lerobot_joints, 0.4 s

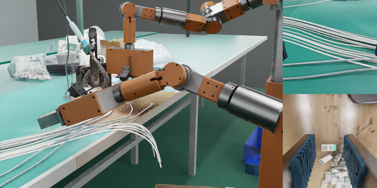R joints 155 -95 -134 -45 37 101 -55, 534 -90 21, 0 0 -100, 100 -2 0, 28. L joints -65 -88 102 -129 22 39 -18, 462 404 90, 92 2 -39, 2 -100 -2, 88. Camera -42 1061 338, 41 -88 -24, -91 -42 0
{"right_j1.pos": 154.8, "right_j2.pos": -95.5, "right_j3.pos": -133.7, "right_j4.pos": -45.3, "right_j5.pos": 37.4, "right_j6.pos": 100.6, "right_j7.pos": -54.7, "right_grip.pos": 32, "left_j1.pos": -65.0, "left_j2.pos": -88.0, "left_j3.pos": 101.9, "left_j4.pos": -128.5, "left_j5.pos": 21.8, "left_j6.pos": 38.7, "left_j7.pos": -18.3, "left_grip.pos": 100}

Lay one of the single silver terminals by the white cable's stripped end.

{"right_j1.pos": 154.0, "right_j2.pos": -96.1, "right_j3.pos": -131.3, "right_j4.pos": -44.5, "right_j5.pos": 34.7, "right_j6.pos": 100.3, "right_j7.pos": -56.1, "right_grip.pos": 32, "left_j1.pos": -65.0, "left_j2.pos": -88.0, "left_j3.pos": 101.9, "left_j4.pos": -128.5, "left_j5.pos": 21.8, "left_j6.pos": 38.7, "left_j7.pos": -18.3, "left_grip.pos": 100}
